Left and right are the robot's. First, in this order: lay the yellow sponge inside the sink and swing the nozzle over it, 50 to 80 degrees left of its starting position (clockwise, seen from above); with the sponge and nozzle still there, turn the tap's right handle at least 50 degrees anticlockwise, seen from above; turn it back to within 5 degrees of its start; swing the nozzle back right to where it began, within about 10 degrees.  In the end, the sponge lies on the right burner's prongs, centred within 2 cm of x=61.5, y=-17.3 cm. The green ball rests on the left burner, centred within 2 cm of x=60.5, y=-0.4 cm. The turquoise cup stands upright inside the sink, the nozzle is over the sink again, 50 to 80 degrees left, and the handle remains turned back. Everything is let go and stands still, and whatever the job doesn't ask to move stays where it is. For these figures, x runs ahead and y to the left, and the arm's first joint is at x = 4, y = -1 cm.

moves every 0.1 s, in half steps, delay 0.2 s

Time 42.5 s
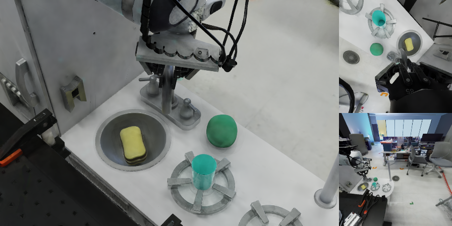C552 R502685416489599499401489496021e466539344

R528500507499444508490
R520500507500460507490
R516500505500470507490
R512500506500478507490
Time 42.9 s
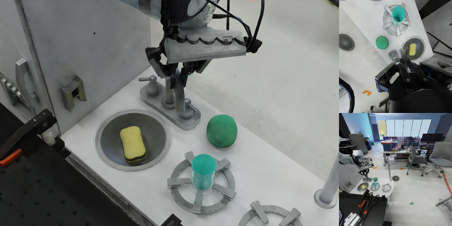C552 R506685417489599495406488469021e468542343

R511500504500482507490
R508500504500488507490
R506500505502490506490
R505500504502492506490
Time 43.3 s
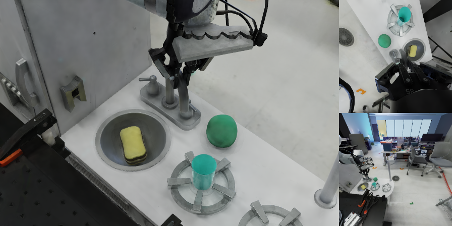C552 R507685417489599494408488462021e469543343

R505500504502494506490
R505500504502494506490
R505500504502494506490
R505500504502494506490
R505500504502494506490
R505500504502494506540
R505500504502494506540
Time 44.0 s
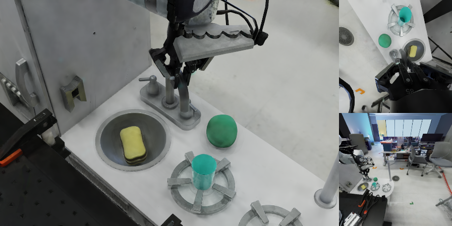C552 R507685417489599494408488462021e469543343

R505500504502494506540
R506500511504496505540
R502504513504498502534
R500508513503498500525
